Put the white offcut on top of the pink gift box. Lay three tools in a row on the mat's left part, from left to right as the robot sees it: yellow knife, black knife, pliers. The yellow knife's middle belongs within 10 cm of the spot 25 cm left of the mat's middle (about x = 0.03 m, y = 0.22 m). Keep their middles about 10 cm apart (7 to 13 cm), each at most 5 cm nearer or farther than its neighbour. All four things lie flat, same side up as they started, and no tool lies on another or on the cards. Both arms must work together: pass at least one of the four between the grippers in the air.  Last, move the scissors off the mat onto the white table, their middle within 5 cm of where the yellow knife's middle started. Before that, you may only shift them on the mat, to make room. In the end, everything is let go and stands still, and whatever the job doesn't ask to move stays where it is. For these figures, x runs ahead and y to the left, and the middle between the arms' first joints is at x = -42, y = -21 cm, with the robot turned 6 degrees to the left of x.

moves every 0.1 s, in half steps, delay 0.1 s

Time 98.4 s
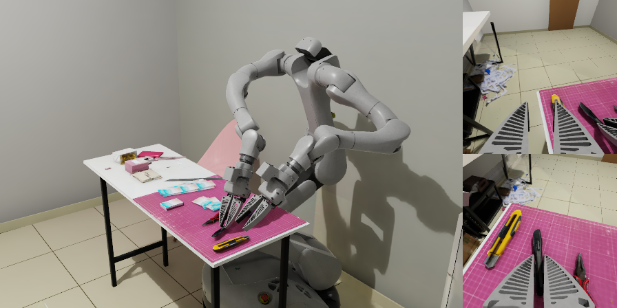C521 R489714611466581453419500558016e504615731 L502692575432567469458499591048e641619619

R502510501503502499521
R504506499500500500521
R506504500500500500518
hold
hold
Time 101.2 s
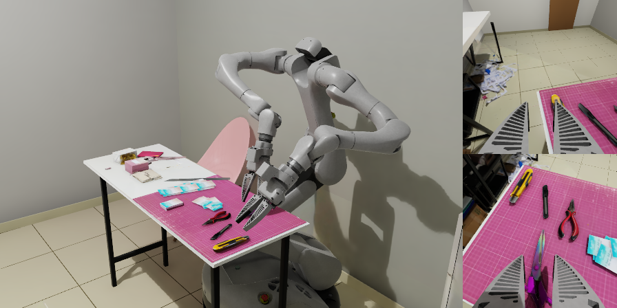C521 R517706647477590462414500551056e489595743 L502692575432567469458499591048e641619619

R514500520e502452488
R507492509499498502500
R508494507
R507498509e506466489
R507498511503498499500e507460486
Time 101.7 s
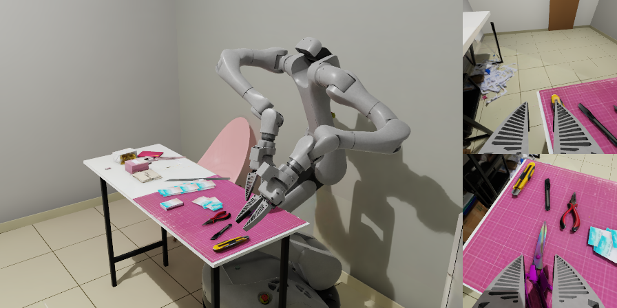C521 R520707652478590463414500551056e490589742 L502692575432567469458499591048e641619619

R503492503
R505494504
R508498507
R502498505e505476491
Re507476492
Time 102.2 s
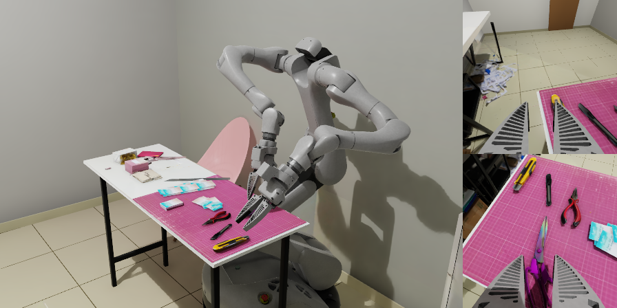C521 R522707654479591464414500551056e490585741 L502692575432567469458499591048e641619619

R498492495
R499496497
R499496497
hold
hold
hold
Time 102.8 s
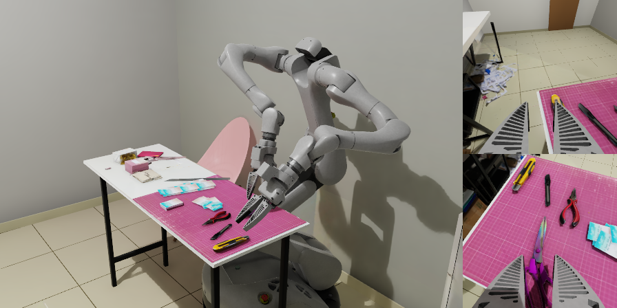C521 R521707653478590463414500550056e491584739 L502692575432567469458499591048e641619619

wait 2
R503520492
R503538486500502500500
R504542489
R507538492
R506526496
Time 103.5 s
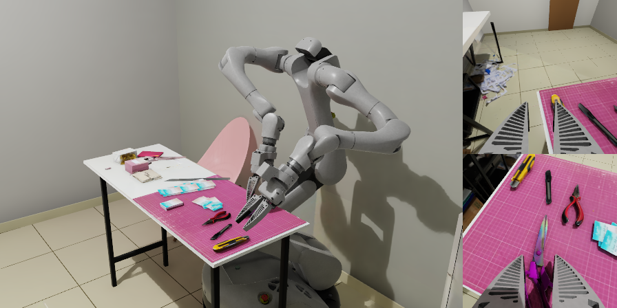C521 R521713651478590464414499551056e493587737 L502692575432567469458499591048e641619619

R505516498
R503508497500502500460
R501506498500502500460
R500504500500500500462
R502502501500500500473
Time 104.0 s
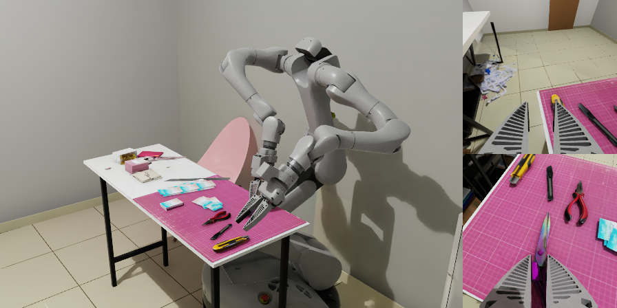C521 R521715651478590464414499551027e493589737 L502692575432567469458499591048e641619619

R502502501500500500474
R500502500500500500474
R500488500
R502474501
R500450500
R495436502
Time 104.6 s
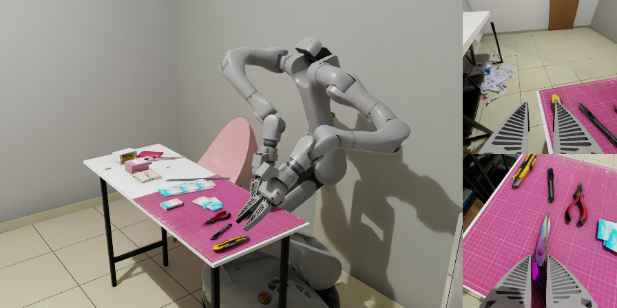C521 R523711651478591464414500551027e493587737 L502692575432567469458499591048e641619619

R491458501
R491484501
R497496503
hold
hold
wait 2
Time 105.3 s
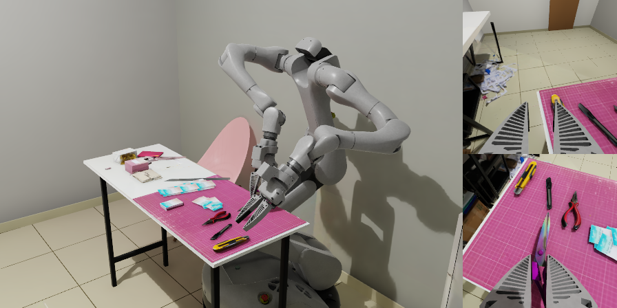C521 R522705651478590464414500551027e491582739 L502692575432567469458499591048e641619619

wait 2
R481498523500506500490
R461496546500514500490
R454496545498514499490
R455494544498514499490
R451492549498516499490e487466531
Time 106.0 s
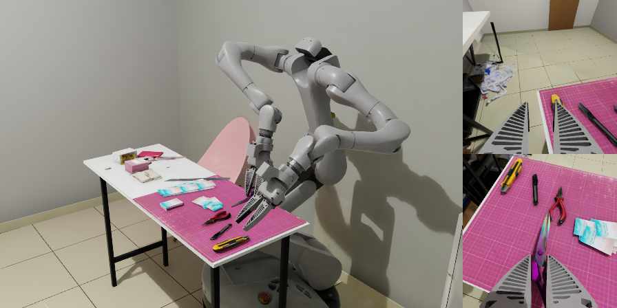C521 R515705661476591466418500558027e488580745 L502692575432567469458499591048e641619619

R456494542497514501490e494462523
R454490539497512501490
R452492545497514501490
R456494542499514502490
R456492542500514500490
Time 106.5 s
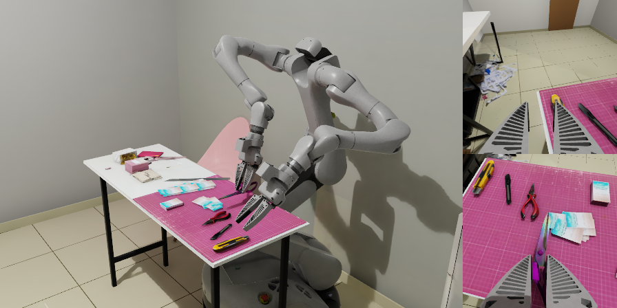C521 R505704672472591469425500566027e486574753 L502692575432567469458499591048e641619619

R451492549498514499490
R455494544497514501490
R456492540497514501490e497478533
R452492545497514501490e497474539
R456490540497512501490
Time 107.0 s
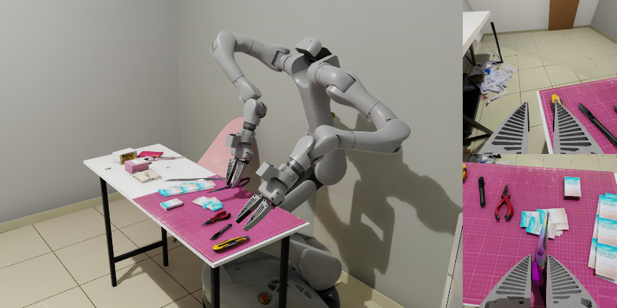C521 R493703686468591473434499575027e483570763 L502692575432567469458499591048e641619619

R456490540497514501490
R450492546497514501490
R456492540497512501490
R457492538497512501490
R452494545497514501490
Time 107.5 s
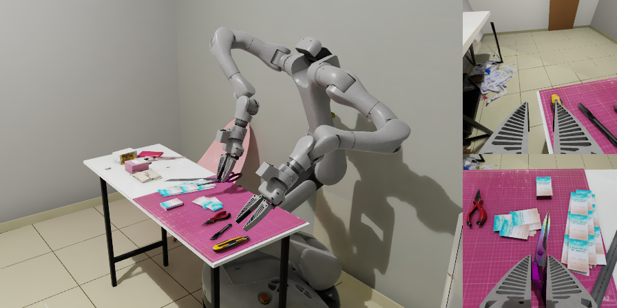C521 R483702698465591477443499582027e483566774 L502692575432567469458499591048e641619619

R456494540497514501490
R454496539497514501490
R450498546497514501490
R456498540497512501490
R459500539498512499490
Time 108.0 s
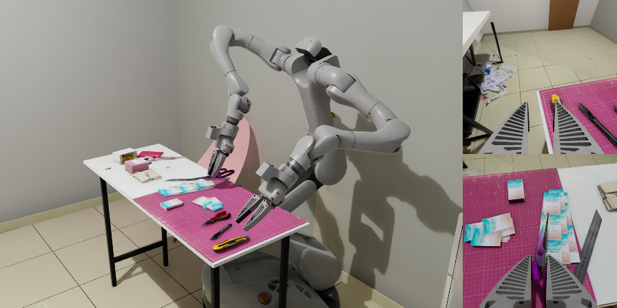C521 R472702710462591481453499588027e483564785 L502692575432567469458499591048e641619619

R454502545498512499490
R458502542499512502490
R456502542499512502490e507510547
R449504548497514501490e508514556
R457508549500514500490
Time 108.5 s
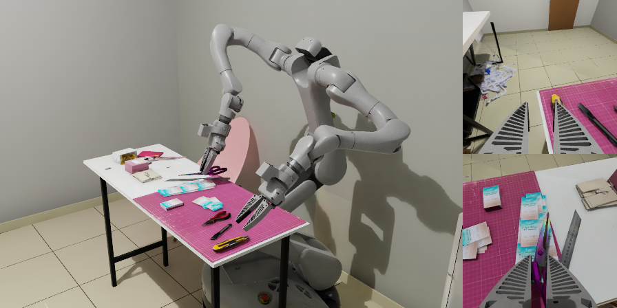C521 R462703722461591485463499593027e485564794 L502692575432567469458499591048e641619619

R459504545500512500490
R453504549500512500490
R457504544499512502490e512518549
R457504544497512501490e515526554
R457510555498516499490
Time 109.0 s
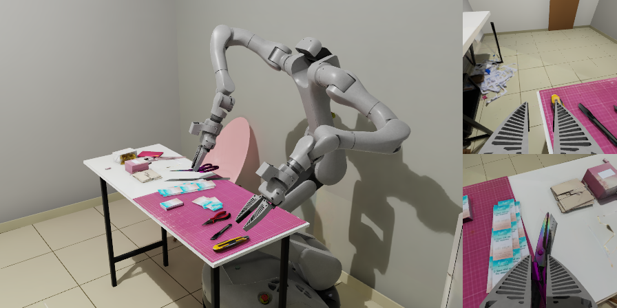C521 R451704733459590489473499596027e488566805 L502692575432567469458499591048e641619619

R461510550500514500490
R457504544500512500490
R454506552500514500490e519528547
R458504547500512500490e521536550
R469518546498512499490
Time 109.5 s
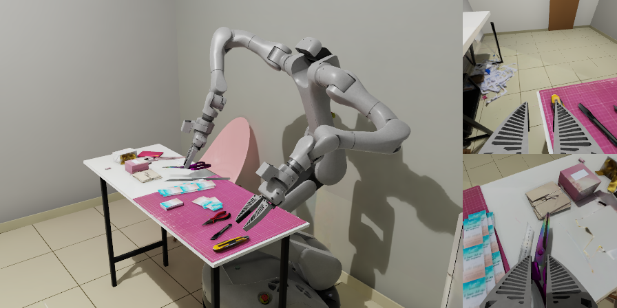C521 R440705746458590494485499599027e491570814 L502692575432567469458499591048e641619619

R472524543500510500490
R474524538500510500490
R486516523e510532520
R497524516e508538520
R499532515
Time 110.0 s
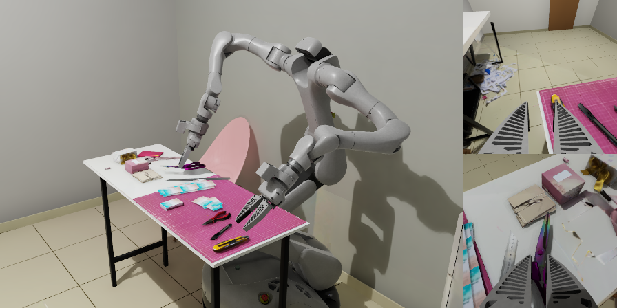C521 R434708752457590496491500600027e494576819 L502692575432567469458499591048e641619619

R499532515501502498490
R497522508
R496518505
R496516505500502500490e502526507
R496516505e504528508
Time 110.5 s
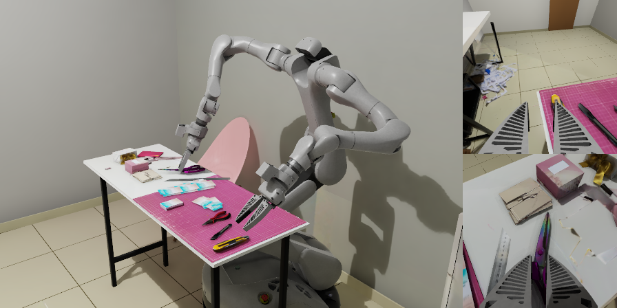C521 R433712754457590496492500600027e494580820 L502692575432567469458499591048e641619619

R502522511
R503518510
R501510504502500501526
R499508502500500500526
R498506499500500500523
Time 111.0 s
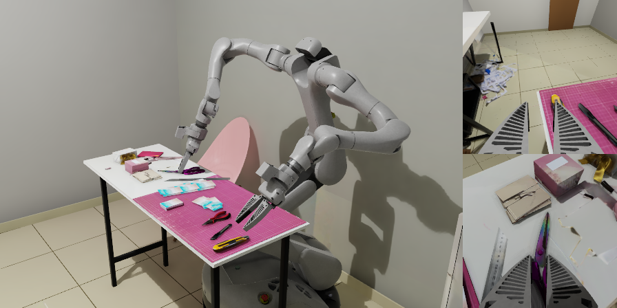C521 R433715755458591498493500600047e494583820 L502692575432567469458499591048e641619619

R498504499
R500504500
R501504503
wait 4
R498474499
R498448499
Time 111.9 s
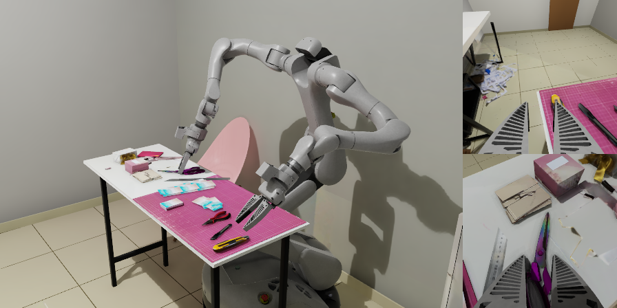C521 R433715755458591497493500600050e495582822 L502692575432567469458499591048e641619619

R495428507
R494420517
R489416526e547486548
R485416531e552496550
R491448518
